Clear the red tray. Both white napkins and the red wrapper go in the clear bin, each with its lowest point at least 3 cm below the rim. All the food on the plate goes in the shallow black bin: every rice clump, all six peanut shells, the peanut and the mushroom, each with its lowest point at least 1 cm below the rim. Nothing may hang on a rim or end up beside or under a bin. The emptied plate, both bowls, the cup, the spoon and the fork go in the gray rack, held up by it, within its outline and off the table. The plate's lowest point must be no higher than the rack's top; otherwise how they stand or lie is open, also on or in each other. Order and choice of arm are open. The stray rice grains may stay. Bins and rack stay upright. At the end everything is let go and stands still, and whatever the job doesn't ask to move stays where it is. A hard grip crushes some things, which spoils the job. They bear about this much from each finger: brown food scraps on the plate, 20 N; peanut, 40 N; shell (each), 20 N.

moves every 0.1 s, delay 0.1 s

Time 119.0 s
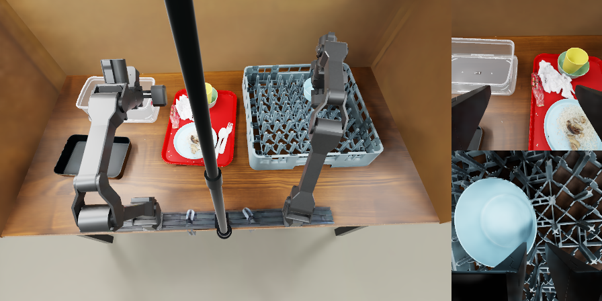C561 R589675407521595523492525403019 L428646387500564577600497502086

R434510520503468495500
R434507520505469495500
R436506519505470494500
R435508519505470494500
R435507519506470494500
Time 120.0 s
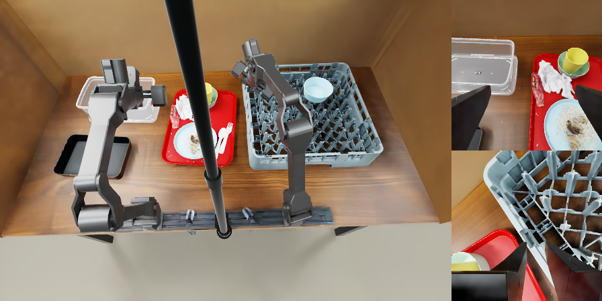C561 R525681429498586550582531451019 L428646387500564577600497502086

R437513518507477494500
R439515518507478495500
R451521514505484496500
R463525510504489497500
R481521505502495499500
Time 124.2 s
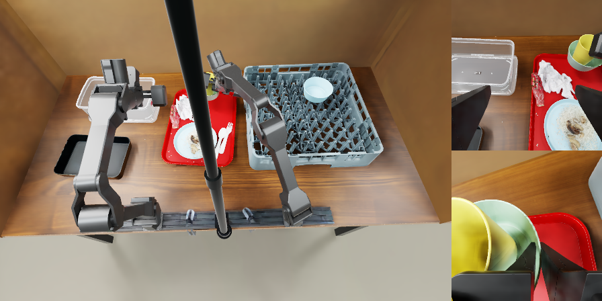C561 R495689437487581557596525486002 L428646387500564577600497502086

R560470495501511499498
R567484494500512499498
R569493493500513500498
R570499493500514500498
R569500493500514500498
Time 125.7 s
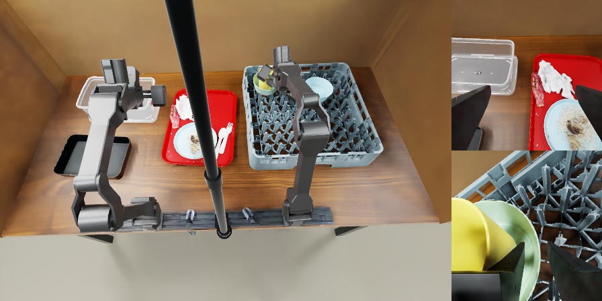C561 R557684431512581558582525448021 L428646387500564577600497502086

hold
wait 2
R502491499 L502507496499498496494
R504481497 L504514492497496493494
R514465487500498497500 L510530483493490485483
R524455478499496495500 L514544476490486478482
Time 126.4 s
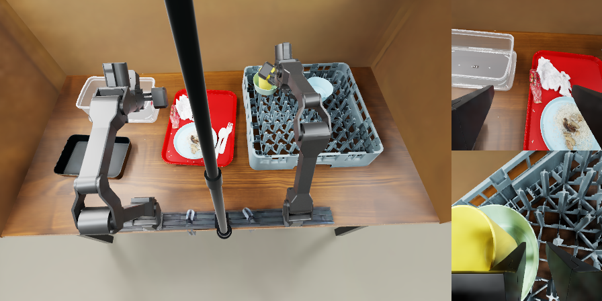C561 R559679429512581558582524448020 L429650384500566575599491507074

R536458464497492492500 L516554471487481474473
R542465455496489491500 L517556469486480474487
R545470451495489490500 L519558468485479476470
R545470451495490491500 L518558468484478477490
R539474457496492492500 L518558472485480480490
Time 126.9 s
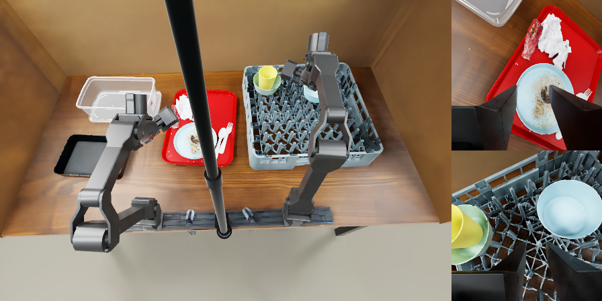C561 R578659411515582555591510460020 L438677368507580560580459545022

R533478464497494493500 L518559475485481482509
R521485476498496496500 L516551485489486488500
R514490485498498497500 L513543494493491493500
R505496494 L509529501497496497500
R502498498 L506518503
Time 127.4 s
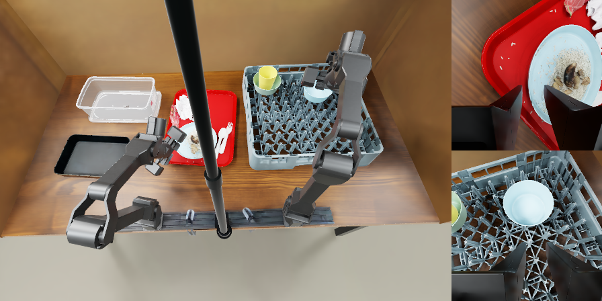C561 R590651398517583553595501468020 L447702358512588547555455570022

L502507502
L500503500
hold
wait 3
L503506502
L505511505
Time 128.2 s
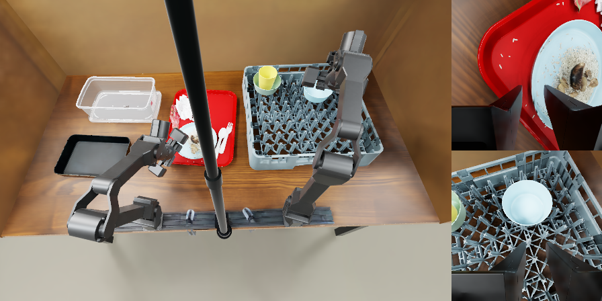C561 R590650397517583553595501468020 L448705359511588547554455571022

L507517506499500499500
L507519507
L505517506
L504514505
L503510504500500500489
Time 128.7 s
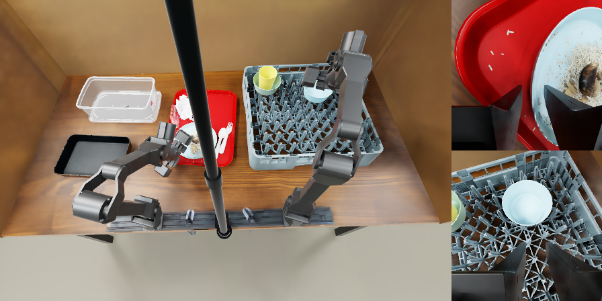C561 R590650397517583553595501468020 L451713362512588546554455571022

L502508503500500500489
L501504502500500500488
L500502500500500500490
hold
hold
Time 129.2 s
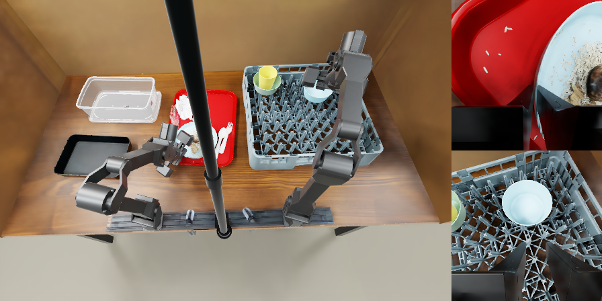C561 R590650397517583553595501468020 L451716363512588546554455571001

hold
L500495499
L500490499
L501480500
L500475501
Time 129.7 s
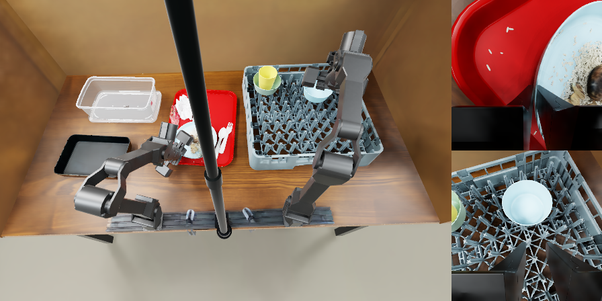C561 R590651397517583553595501468020 L451713362512588545554456572001

L500479501
L500485501
L500493501
L501497501
hold
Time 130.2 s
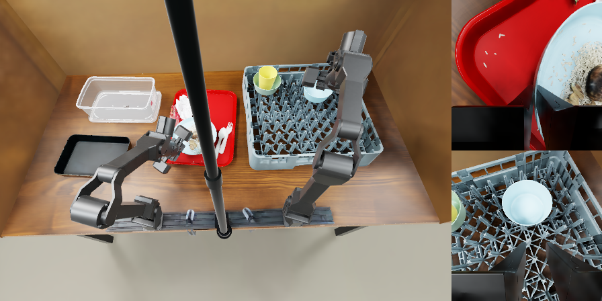C561 R590651397517583553595501468020 L451706362512588545554456572001

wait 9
L492498499499501502500
L484495498498503503500
L468491495497506504500
L456489492496508505500
L449488491496509505500
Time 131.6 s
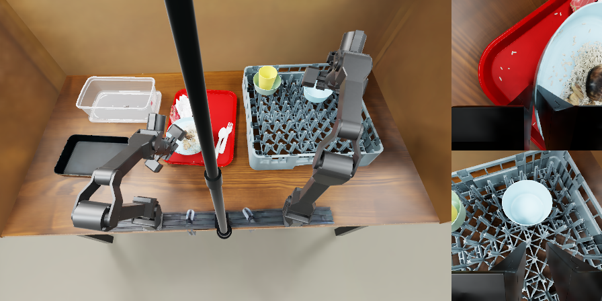C561 R590651397517583553595501468020 L442704361511590542559460570001

L448488491497509505500
L448489492497509504500
L448490493497509504500
L448492493498509504500
L448493493499509504500
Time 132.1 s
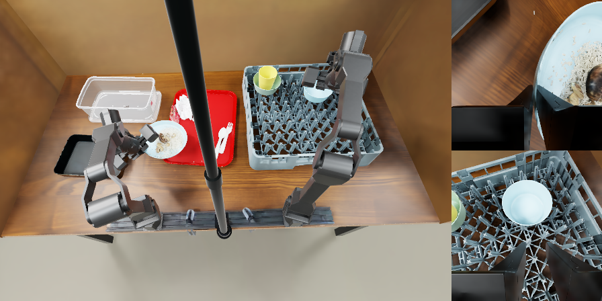C561 R590651397517583553595501468020 L415698357510593536572468562001

L447495494499509503500
L447496495500510502500
L447497496500510502500
L447498497500510502500
L447500498500510501500
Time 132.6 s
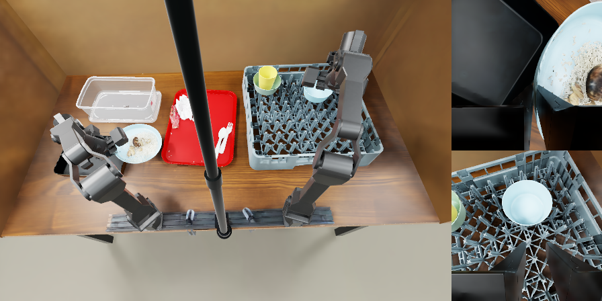C561 R590651397517583553595501468020 L389696355512594533582472549001

L446500498501509500500
L447501498501510500500
L447502499501510500500
L448502500501510500500
L447502500502509500500
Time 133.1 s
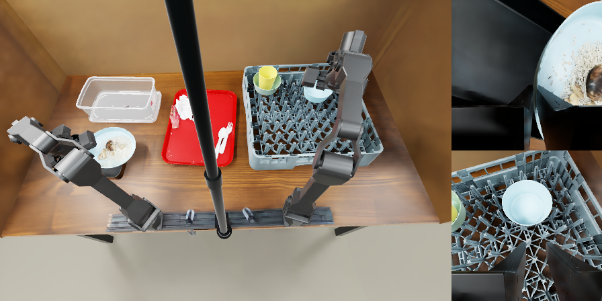C561 R590651397517583553595501468020 L361696354518593532589471534001

L452503500502509499500
L457504500502508499500
L470503501501506500500
L482502500501504500500
L493501500
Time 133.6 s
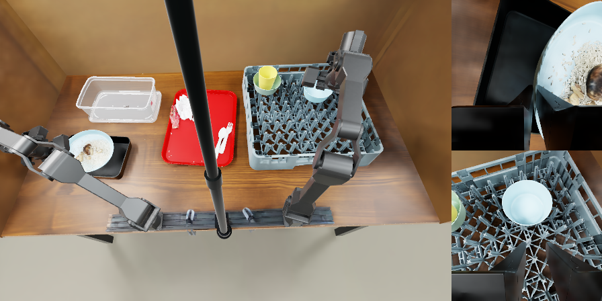C561 R590651397517583553595501468020 L341698354522592532593470522001

hold
hold
hold
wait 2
L499495504501502505500
L497491507503504510500
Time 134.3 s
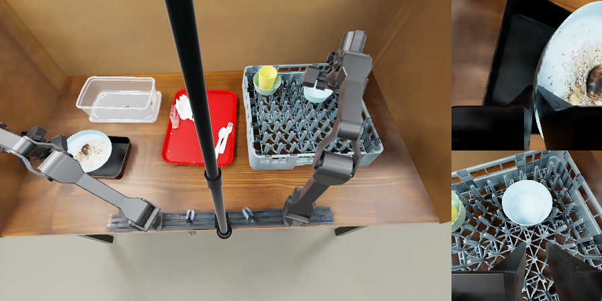C561 R590651397517583553595501468020 L339698354522592533593470520001

L496485509505507516500
L496482509506508519500
L497482509506508521500
L498482509506508521500
L501482508505507521500
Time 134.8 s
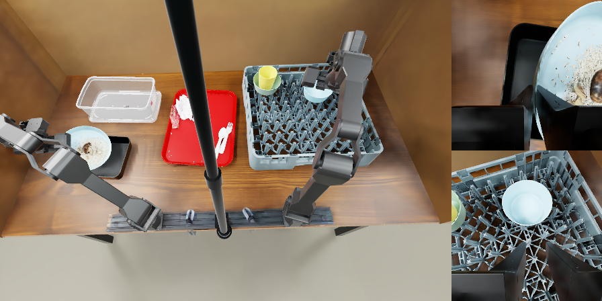C561 R590651397517583553595501468020 L337690360500592540600497507001

L503482507504506521500
L504484505504505518500
L504485505503504516500
L505486503503504515500
L506486503503503515500
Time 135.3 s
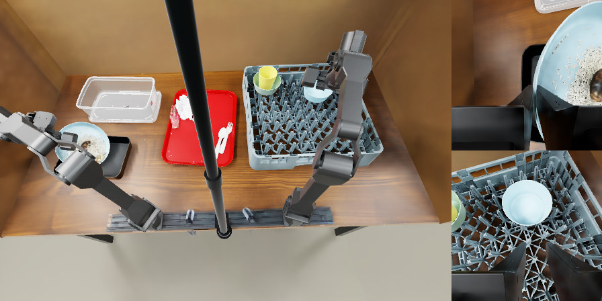C561 R590651397517583553595501468020 L337682363476585547596528498001

L507486503504503515500
L508486502504503515500
L509488501504503515500
L509488501503503515500
L510488500504503515500
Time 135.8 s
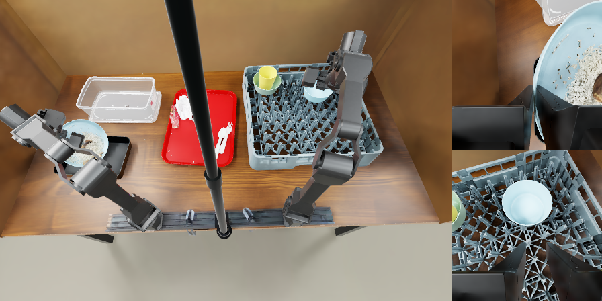C561 R590651397517583553595501468020 L341675365459573554586551496001

L510488499504502515500
L511489498505502515500
L511489498505502515500
L512492497505502515500
L512492496505501515500
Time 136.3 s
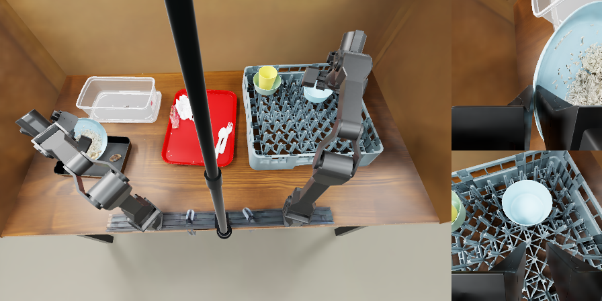C561 R590651397517583553595501468020 L346669365445556562570571497001

L513493495505501515500
L512494493505501515500
L512496492505501515500
L512497491505500515500
L512498490505500515500
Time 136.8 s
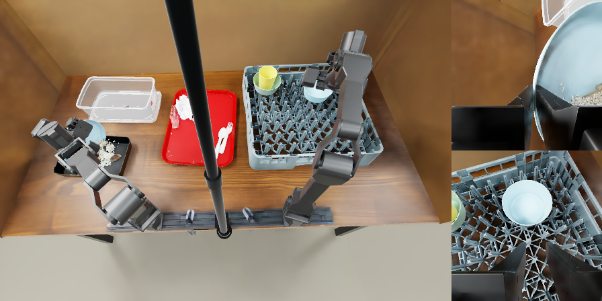C561 R590651397517583553595501468020 L352665362435535567549587502001

L512500490505500514500
L512501489505500514500
L512502489506500515500
L510501490505499513500
L509501491504499511500
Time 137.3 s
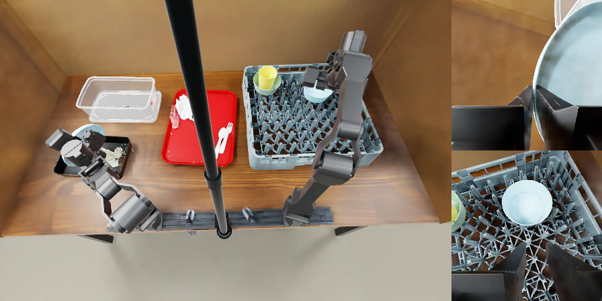C561 R590651397517583553595501468020 L358664357430511570526596511001

L504501495502500506500
L501501498
hold
hold
hold
